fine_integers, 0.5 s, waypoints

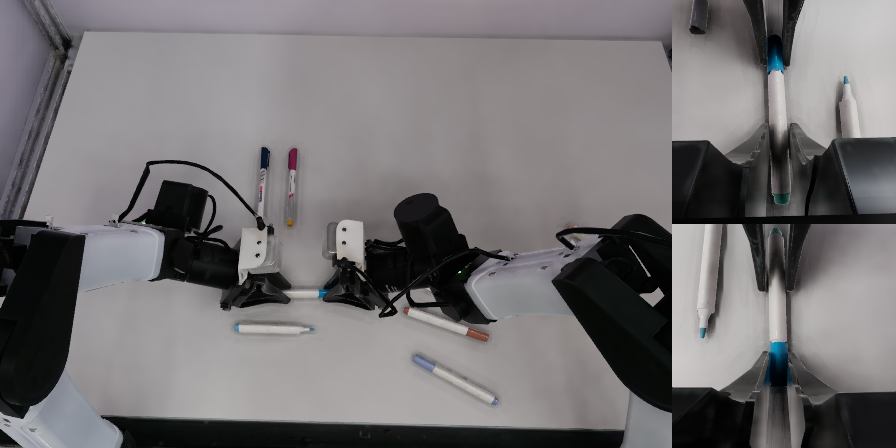R 264 55 19, 0 91 -42, 100 1 2, 11. L 263 125 19, -2 -90 -44, -100 1 2, 12. Camera -21 40 780, 46 1 -89, 3 -100 0
26448,5517,1867,-15090,-15363,-9878,1101,26341,12549,1881,15321,-15221,9367,1190

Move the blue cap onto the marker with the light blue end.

26538,3336,1315,-16057,-14934,-9864,0,26466,14488,1503,15964,-14836,9787,0
